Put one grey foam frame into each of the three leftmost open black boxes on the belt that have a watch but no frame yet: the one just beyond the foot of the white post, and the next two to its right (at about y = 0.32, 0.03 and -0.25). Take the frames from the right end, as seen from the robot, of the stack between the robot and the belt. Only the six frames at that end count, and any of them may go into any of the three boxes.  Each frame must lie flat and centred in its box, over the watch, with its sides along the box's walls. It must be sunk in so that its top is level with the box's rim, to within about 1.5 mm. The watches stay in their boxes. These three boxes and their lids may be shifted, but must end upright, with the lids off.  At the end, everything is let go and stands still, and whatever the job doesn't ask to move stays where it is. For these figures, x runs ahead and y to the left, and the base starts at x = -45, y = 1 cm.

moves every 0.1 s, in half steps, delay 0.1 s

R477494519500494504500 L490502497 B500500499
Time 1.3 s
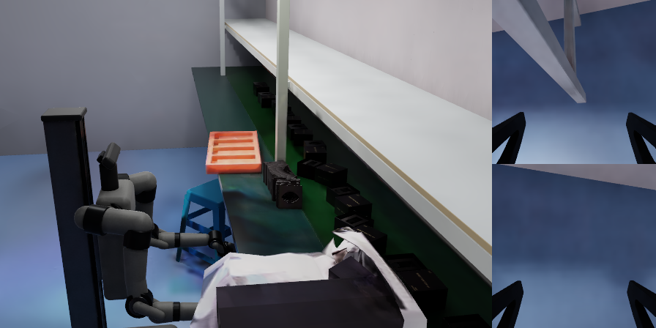C520 R529813619574567496513479403089e411758616 L512812763571567522510521403089e397758736

R451492540499488506500 L478508497500500502500
R437492553499482508500 L472512495498498504500
R449510536499488510500 L474516499
R452506532499490508493 L476512497
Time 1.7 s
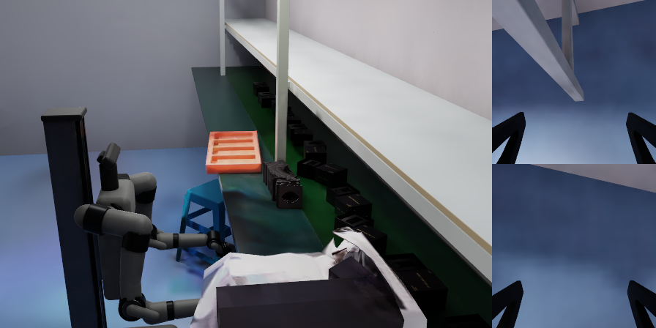C520 R521810625572569501521478405090e405760613 L509813761571567521510520403089e395759736

R444498542499486508493 L474508499
R437492555501484510500 L470512498500498504500
R451506536501488510500 L474514501
R453502537499488508500 L476510499e481508488
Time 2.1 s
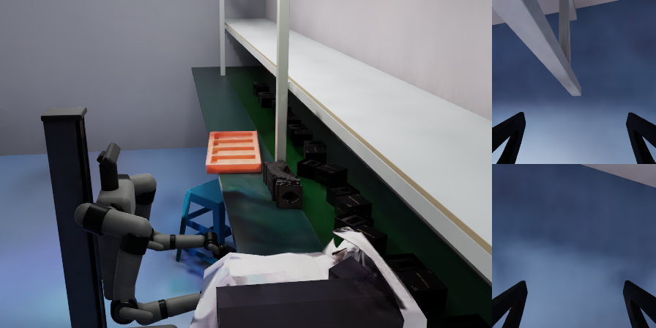C520 R512808632569572506530479407082e399760610 L506815759570568520510519402089e392760735

R444496542499486508500 L474508497500500502500e478510485
R435492554501484510500 L470514496498498504500
R452500532499490508500 L476514497
R453500535499488508494 L478510499498500502500
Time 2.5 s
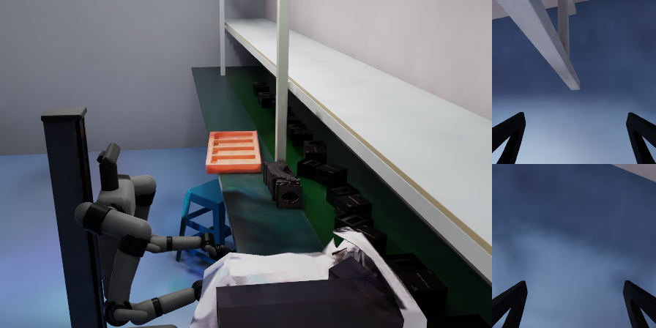C520 R503806640565575511539479410082e395760607 L502816758569569520510519402089e388762733

R444496542499486510494 L476508499
R435492552499484510500e477498491 L472512497498500504500
R453498535499490508500 L476512499
R451500534499490508500 L476510499
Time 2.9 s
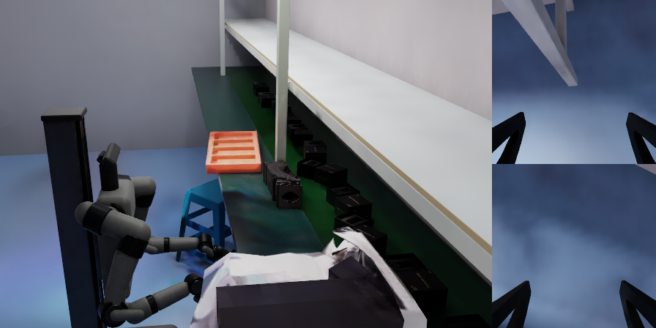C520 R494804647561578515546481414076e392759605 L499817757569570520510518402089e386762732

R443494539499486510500 L474508497498498502500
R433490552499484510500 L468514496
R456496529497490506500 L476512501
R456496529497490506493 L478510501500498504500
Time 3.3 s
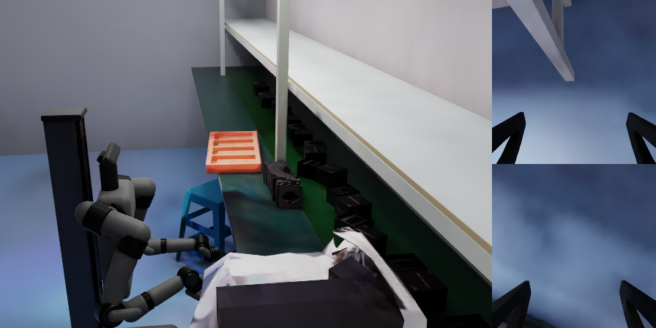C520 R483802656554581521556484419076e390758604 L495819755568571518510516402089e382763732

R447492534497488508493 L476506499
R436486548499484510500 L470510498498498504500
R458492527497492506500 L474512501
R461488525498490504500 L475510503
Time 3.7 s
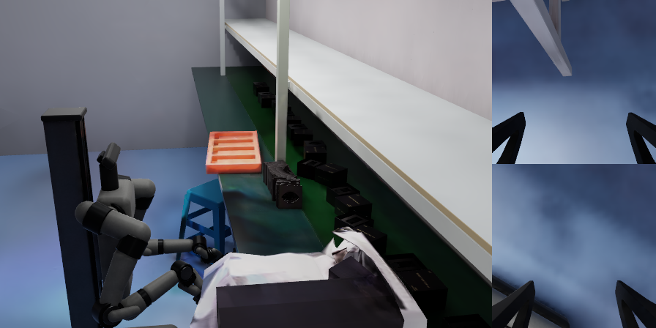C520 R474801662548584524563486423069e390757602 L492819754567572518510515402089e380764731

R452478530498486504500 L474508499
R439472541499482506500 L470512496500500504500e475504487
R463480522498490504500 L476510501e483504488
R472470511498488500491 L478508499
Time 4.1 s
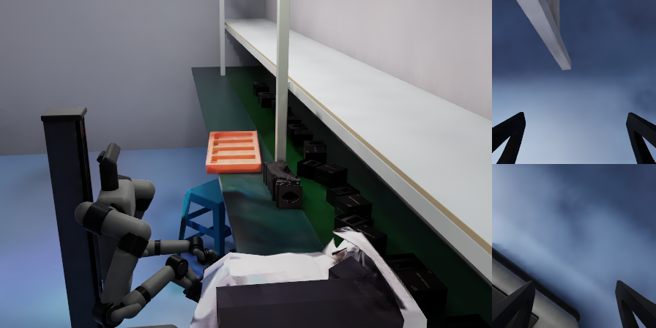C520 R464797669542586528571489430069e393752598 L488821754566573518510515402089e377763729

R462454515500486500491 L476508495498498502500
R449440520500482502500 L468508494
R472454511500488500500 L476500497
R482448502502486498500 L478498497500500504500
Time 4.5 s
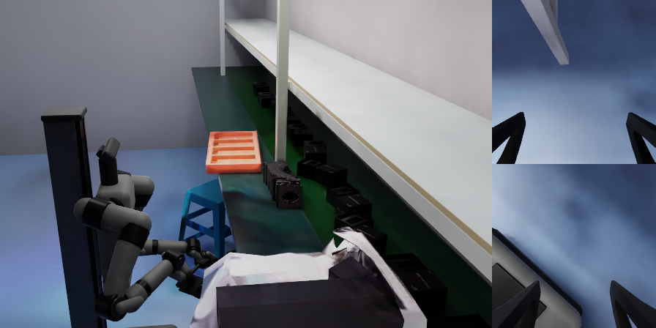C520 R457789673538587533578490438059e397741591 L484822752565574517510513401089e375758727

R486462496500494498500 L486500498
R481450490500492498500 L478502497
R474436497506486499500 L479498493500500502500
R481450490500492498500 L482496496
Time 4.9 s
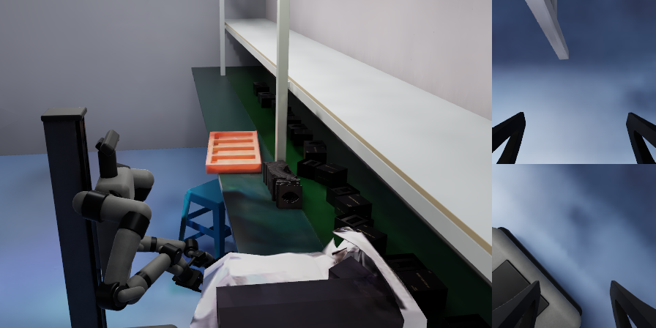C520 R454782673536585538581491443059e400729586 L481824752564575517510513401089e376752726

R499470488497498496500 L490492497
R489460493502494496493 L488494497
R488438486507490495493 L483500494498500500500
R495422471503488492500 L473504491
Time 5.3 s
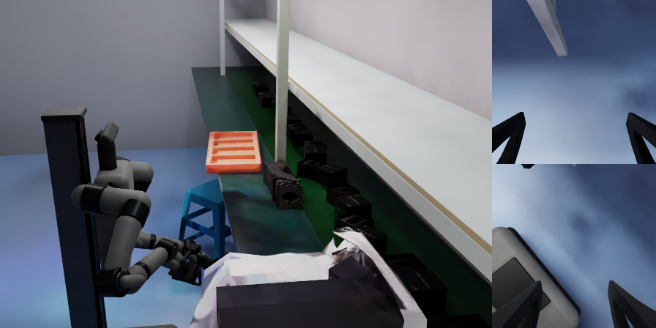C520 R451774672536583542584490447054e404713581 L479825751563576516510512401089e376746725

R499442478501492494500 L482494496
R503448474501494494500e523396479 L484498496500500502500e497476496
R499438478505494493500e519380480 L476506495e493482493
R498426468503490492500 L469508492498500504500
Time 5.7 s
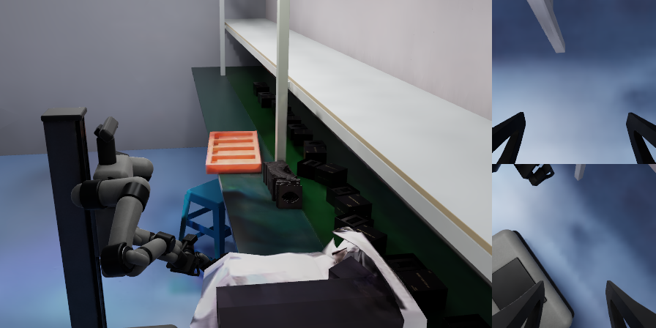C520 R449760668536579549588489453052e410688574 L476826749562577515510511401089e376741724

R509448473501494492500 L478504495
R505452476503492494495 L478506497
R488440482508488497495 L476504499498498502500
R502428470505490491500 L470508496
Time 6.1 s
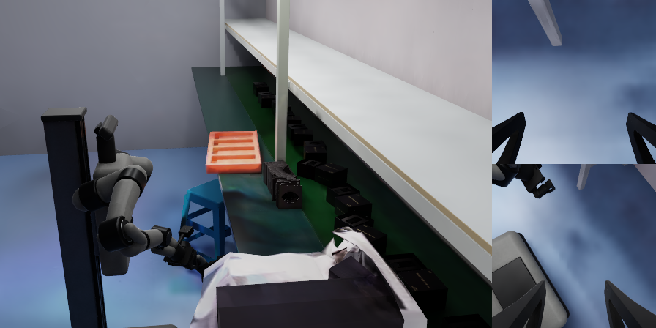C520 R449751665536576554590488457049e410669572 L473827747562577514510510401089e374740723

R509448477501494490500 L476508499
R500450482503492494500 L474508499
R494438481507490495500 L476504497498500502500
R500428470505490491500 L470508496
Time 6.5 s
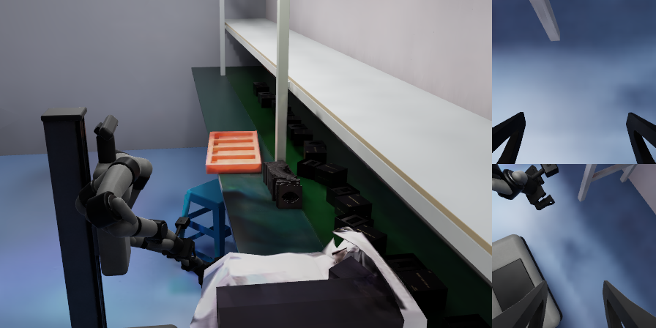C520 R449738660535572560592485463047e401650573 L469828746561578513511509401089e371740722

R503450478503494492500 L476506499
R500452480503494494494 L474508497498498504500
R492440481507490495494 L476506497
R500428470507490491500 L472508497
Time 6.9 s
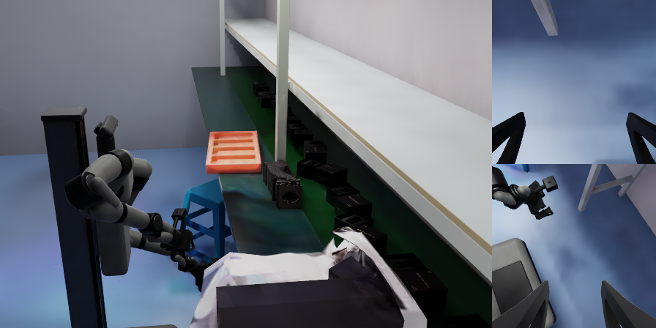C520 R449726656535568565593482469041e388638575 L466829745561579513511508401089e369740722

R501452478505494495500 L474508499500500504500
R497456477504496497500 L476506499
R491444475508492497500 L476504497498500502500
R498434464507494493500 L470508494
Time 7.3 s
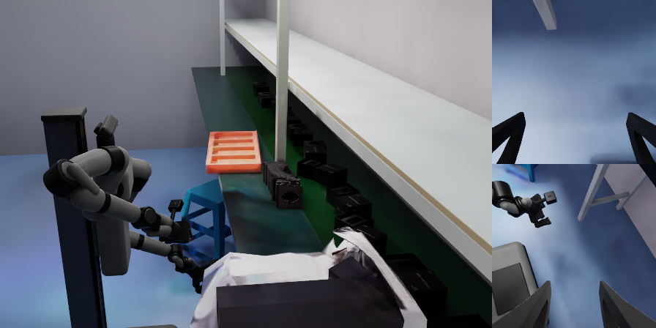C520 R448717652533564569594480474041e375633579 L463830744559579512511507401089e367740721

R499458474e434506516 L474508497
R502460468504500499496e434516514 L476506497498498502500
R500448464508496497500 L478504495
R503434456509496493500 L472506497498500502500
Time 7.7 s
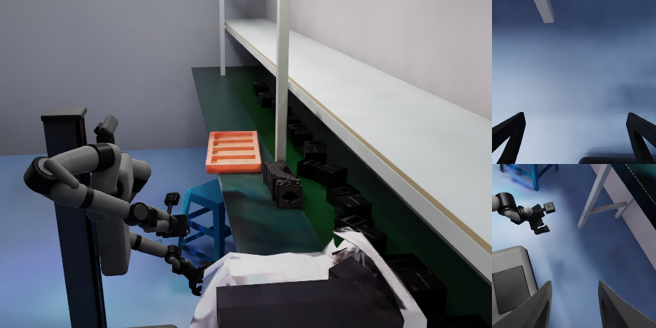C520 R448707646532560573595479476038e361632583 L459832742558580511511506401089e364740721

R500462466 L476506499
R500464464506500499500 L476504499498500502500
R497458455510500501500e462516511 L474506497
R504450438508504499500e458518513 L470508496498498504500
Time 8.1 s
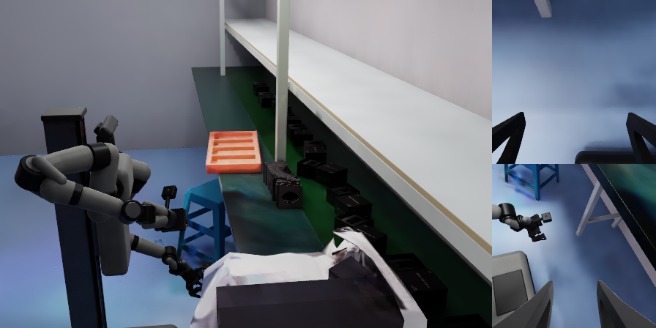C520 R448697639531555577595479477037e353632587 L455833741558581510511505401089e362740720

R501466462506502499500 L476506499
R501470462506502501500 L478504499
R500466450510502501500 L474506499
R504460434510506501500 L466510496498500504500
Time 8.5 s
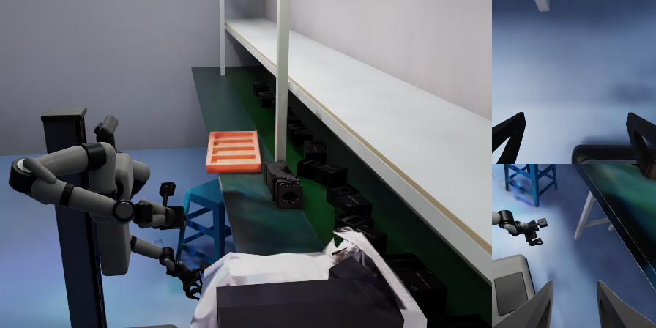C520 R448690630533551579595480474037e348635589 L452834739557582509512503401089e360740719

R501476458506504503500 L474506499
R501476458506504501500 L480502500
R500474448510506503500 L476504499500498502500
R505470428510510503500 L468508496498498504500
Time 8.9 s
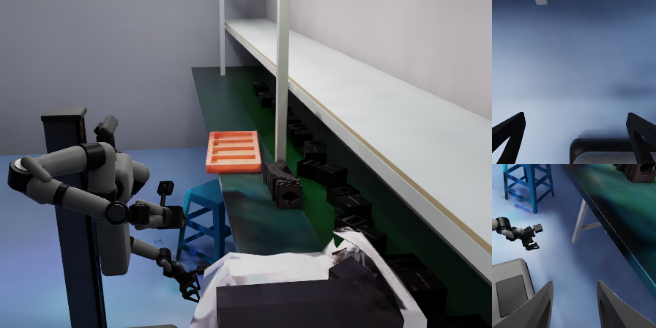C520 R449684619534547581594483470037e346634590 L448835738556583509511503401089e358739719

R501480456508504503500 L474506499e486492512
R501480458506504503500 L478506501e488492515
R500474448510504503500 L476506497
R504474434509508505500 L473506491500500502500
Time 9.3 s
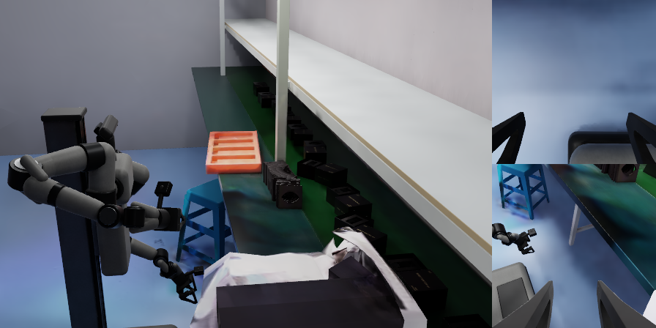C520 R449679608538543582593486465037e346634590 L445836738555583508512501401089e356739720

R503484458505504505500 L471508492
R502486470506502503500 L476508495498500504500
R501490472507502505500 L482504498
R502490468505504505500 L482504498
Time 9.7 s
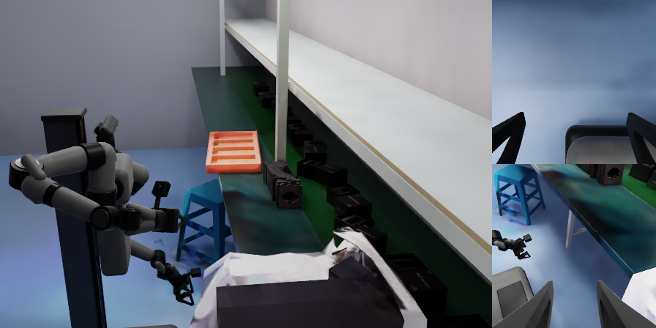C520 R450674597541540582591489460037e348634589 L441838736554584507512501401089e354738719

R503492476503502504500 L482504498
R502494482 L484502498
R502496486503500504500 L486502498
R501496488504500502500 L486502498e494494513
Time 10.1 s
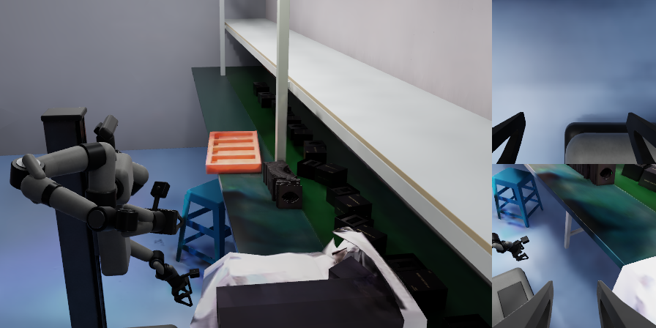C520 R450672593542539582591490459037e348633588 L440838736554584507512500401089e353738719

R499498488504502502500 L488502499500500502500e496494514
R499498488 L490500501
R501498488503500504500 L488502503
R501498492 L490502503
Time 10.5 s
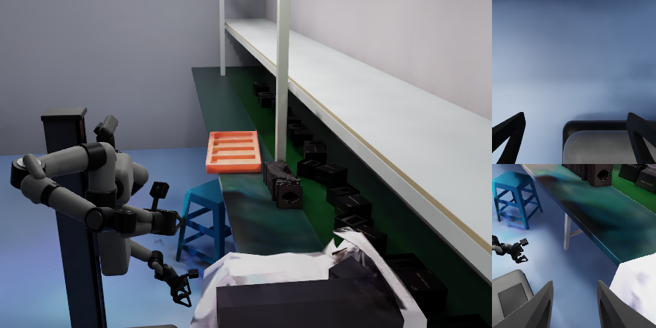C520 R450671590543538582590491457037e349633588 L439838735554584506512499401089e353737721

L492500503
L492500503
L494500503
L492500501
L494500503
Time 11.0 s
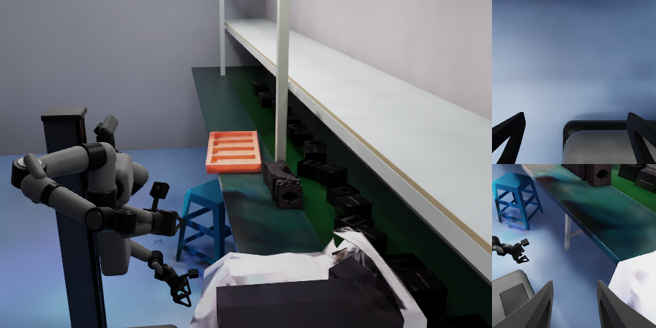C520 R450671590542538582590492457037e350633588 L439838735554584506512500401089e353737721

L494500501
L494500499
L496500500
hold
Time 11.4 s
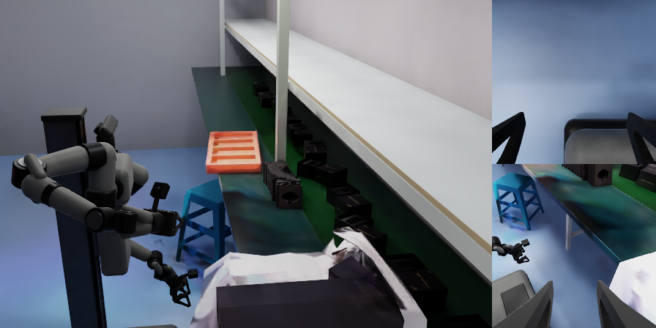C520 R450671590542538583590493458037e350633588 L438839735553584506512500401089e352737721

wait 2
B505501504
B509502508
B514503512
B517504513
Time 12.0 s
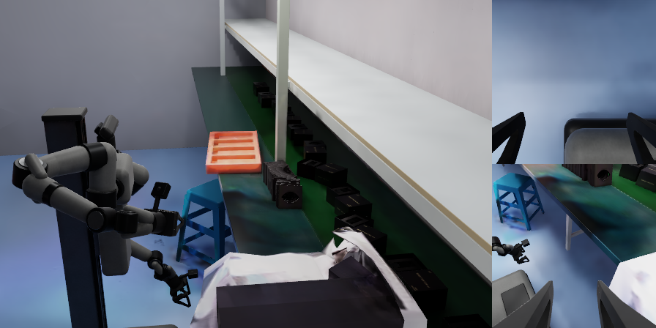C520 R452671591541538583591493458037e352633588 L439839736553584507513500401089e353737721

B518505514
B519506514
B519506514
B519506513
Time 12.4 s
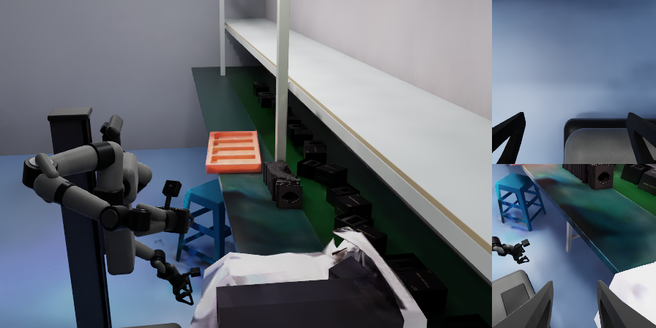C520 R459671595538538584592493461037e359633589 L441839740553584508516500401089e356737722

B519506513
B518505514
B518505514
B518505514
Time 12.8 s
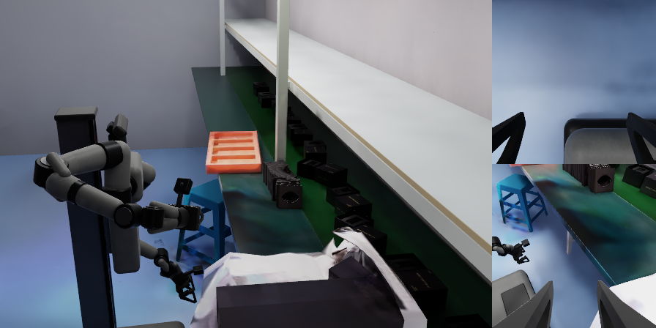C520 R466671600536538585593493464037e366633590 L444839744553584510519500402089e359737723

B519506514
B519506514
B519506514
B519506514
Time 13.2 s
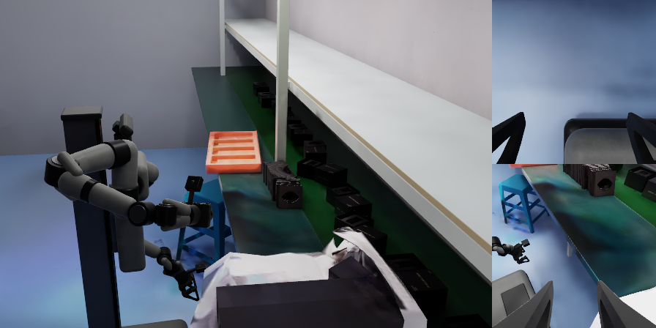C520 R472671604534538586594493467037e372633592 L446839747552584511521500402089e362737725

B518505514
B518505514
B518505514
B519505514
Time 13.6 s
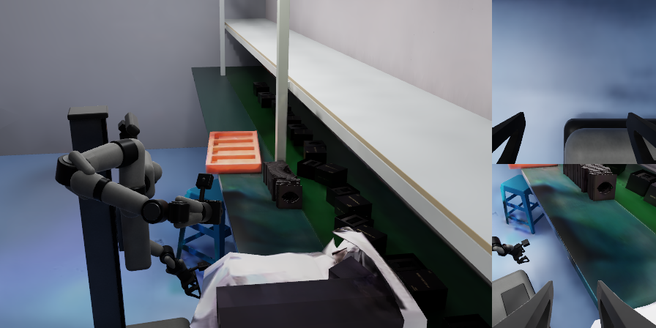C520 R478671609531538587595493469037e379633593 L448839751552584513524500403089e365737726

B519506514
B519506514
B519506513
B519505513
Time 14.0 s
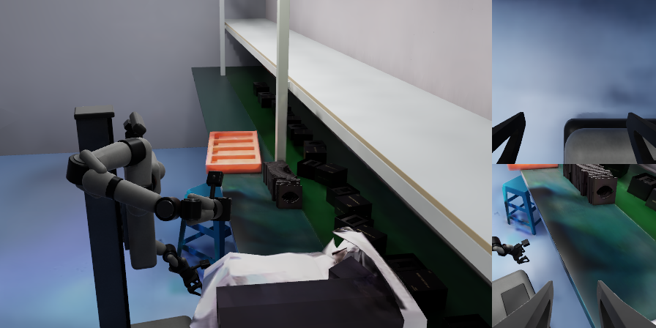C520 R485671614528538588596493472037e386633596 L450839755552584515527500404089e368737728

B519505514
B519505514
B518505514
B518506514
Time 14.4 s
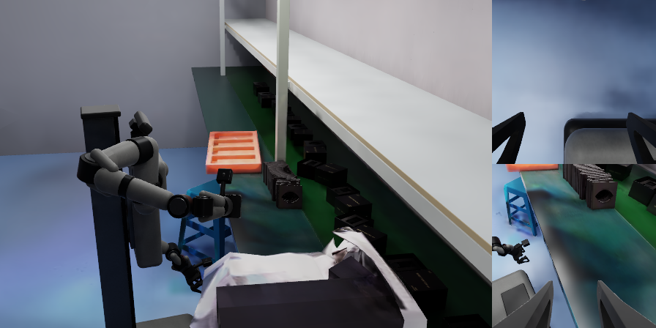C520 R491671619525538589597493475037e393633598 L452839759551584516530500405089e370737729

B518506514
B519506514
B519505514
B519505514
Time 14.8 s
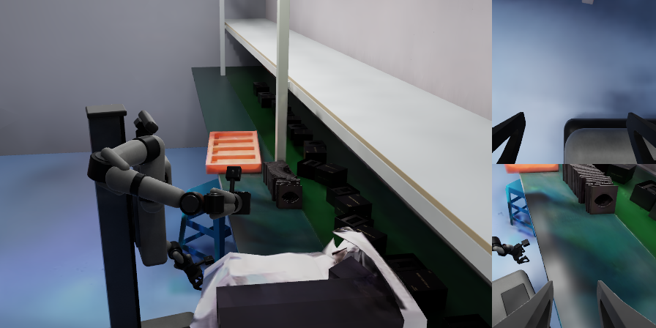C520 R498671625522538590597493479037e401633601 L454839764550584518534500406089e373737731

B519505514
B519505513
B519506513
B519506514
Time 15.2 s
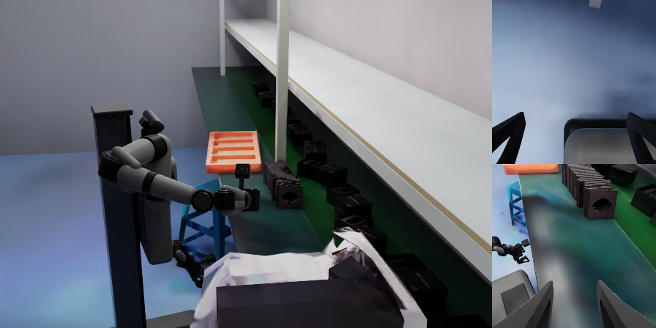C520 R504671631520538590598493482037e407633603 L456839768550584519536500407089e376737733

B519506514
B519505514
B518505514
B518505514
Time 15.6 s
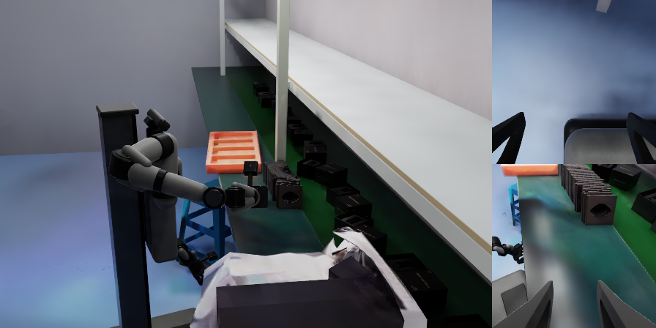C520 R509671636517538591599493484037e413633606 L457839772549584521539500408089e379737735

B518505514
B519505514
B519505514
B519505514
